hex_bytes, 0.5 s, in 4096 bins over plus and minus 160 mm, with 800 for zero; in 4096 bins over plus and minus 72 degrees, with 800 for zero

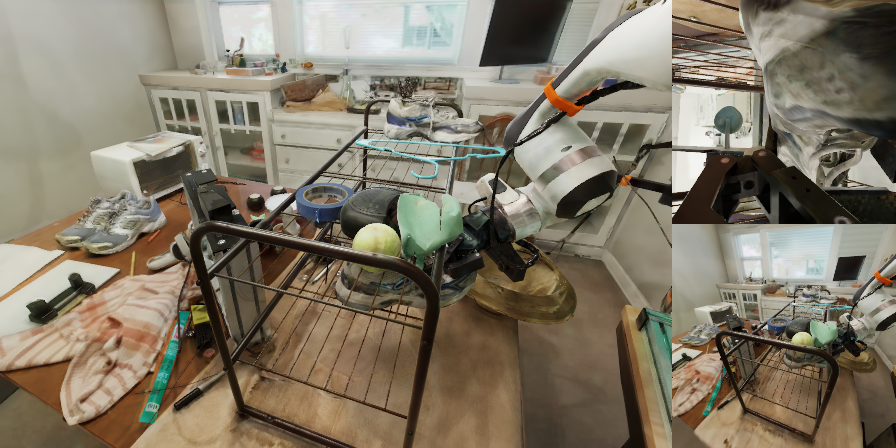R 145 379 486, -90 41 -14, 16 0 -99, 71. Camera 602, 0 52 85, 100 1 0

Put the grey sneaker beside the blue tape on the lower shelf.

81A8148028038077F6000
